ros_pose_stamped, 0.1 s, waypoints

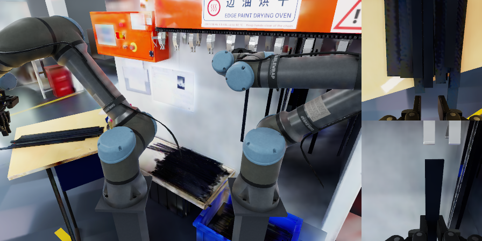R 407 -260 279, 75 -51 -42, -56 -83 1, 15. L 297 884 66, 0 0 -100, -96 -29 0, 24. Camera -552 -14 577, 88 6 -46, 5 -100 -2
right_pose: {position: {x: 0.4069, y: -0.2600, z: 0.2788}, orientation: {x: 0.808, y: -0.243, z: 0.512, w: 0.158}}
right_gripper: {position: 0.0147}
left_pose: {position: {x: 0.2973, y: 0.8842, z: 0.0657}, orientation: {x: 0.803, y: -0.596, z: 0.001, w: 0.002}}
left_gripper: {position: 0.0237}

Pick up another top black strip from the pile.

right_pose: {position: {x: 0.4069, y: -0.2599, z: 0.2788}, orientation: {x: 0.807, y: -0.242, z: 0.515, w: 0.159}}
right_gripper: {position: 0.0000}
left_pose: {position: {x: 0.2933, y: 0.8939, z: 0.0546}, orientation: {x: 0.803, y: -0.595, z: 0.001, w: 0.003}}
left_gripper: {position: 0.0235}
